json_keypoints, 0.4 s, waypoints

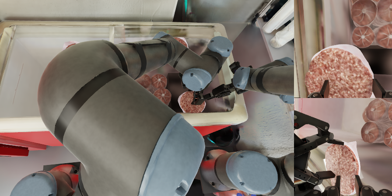R 307 -320 9, -11 78 -62, 10 -61 -79, 26. L 320 -252 -12, -18 1 -98, 98 -5 -18, 70. Camera 56 41 722, 35 -10 -93, -10 -99 7
{"right": {"points": [320.9, -413.9, 83.1, 305.1, -306.5, 27.1, 309.5, -334.4, -8.9]}, "left": {"points": [340.9, -253.3, 106.4, 364.2, -254.1, -19.8, 275.2, -249.6, -3.7]}}

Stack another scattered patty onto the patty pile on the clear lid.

{"right": {"points": [321.0, -413.7, 75.8, 305.0, -306.1, 20.1, 309.3, -334.2, -16.2]}, "left": {"points": [340.5, -253.1, 106.4, 363.9, -254.0, -19.6, 275.2, -249.6, -3.9]}}
